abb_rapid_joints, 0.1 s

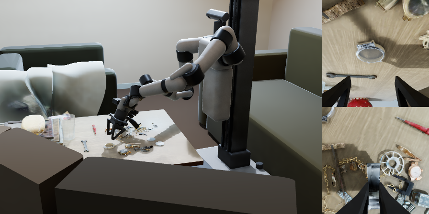R joints 10 10 -16 -132 -24 83 -29, 470 -120 54, 54 19 -82, 35 -94 1, 13. L joints -56 18 -69 -70 -71 -22 -51, 563 32 61, 47 4 -88, -7 100 0, 58. Camera 943 1685 819, -34 -88 -34, -93 36 0
T_ROB_R: MoveAbsJ [9.7,10.1,-16.0,-132.1,-24.2,82.6,-29.3], vmax, fine, tool0;
T_ROB_R: g_MoveTo 13.0;
T_ROB_L: MoveAbsJ [-56.0,18.1,-69.2,-70.4,-70.8,-22.4,-50.8], vmax, fine, tool0;
T_ROB_L: g_MoveTo 58.4;

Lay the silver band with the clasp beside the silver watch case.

T_ROB_R: MoveAbsJ [9.3,10.5,-15.9,-132.2,-23.9,82.7,-30.0], vmax, fine, tool0;
T_ROB_R: g_MoveTo 0.0;
T_ROB_L: MoveAbsJ [-55.9,17.8,-69.0,-70.0,-70.4,-22.4,-51.3], vmax, fine, tool0;
T_ROB_L: g_MoveTo 59.9;
